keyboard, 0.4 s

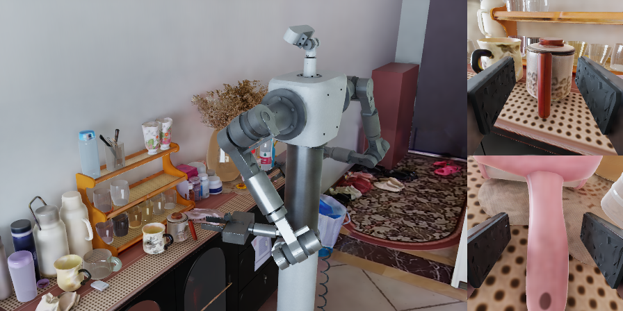R 175 917 2157, -82 56 -11, -27 -20 94, 58. L -105 849 1549, -96 1 27, 27 -4 96, 48. Camera 944, 0 34 94, 100 0 0

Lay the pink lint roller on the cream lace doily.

R> d10 r24 s1
